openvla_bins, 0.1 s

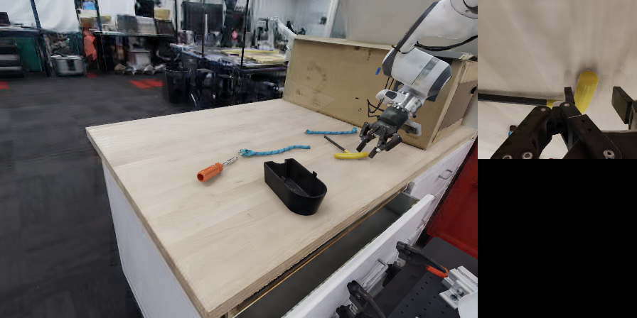R 434 -25 889, -59 80 13, 43 45 -79, 47. Camera 385, 8 -88 -47

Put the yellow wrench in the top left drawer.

128 128 128 128 128 128 131
